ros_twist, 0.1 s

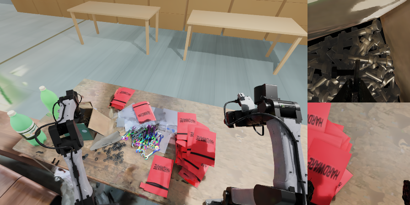R 274 -347 323, 50 2 -87, 1 -100 -1, 94. L 497 509 82, 19 23 -96, 95 -30 12, 9. Camera -123 46 867, 70 -3 -71, -5 -100 0

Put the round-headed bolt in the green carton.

right_twist: {linear: {x: 0.000, y: 0.000, z: 0.000}, angular: {x: 0.00, y: 0.00, z: 0.00}}
right_gripper: {position: 0.094}
left_twist: {linear: {x: 0.000, y: 0.000, z: 0.000}, angular: {x: 0.00, y: 0.00, z: 0.00}}
left_gripper: {position: 0.027}
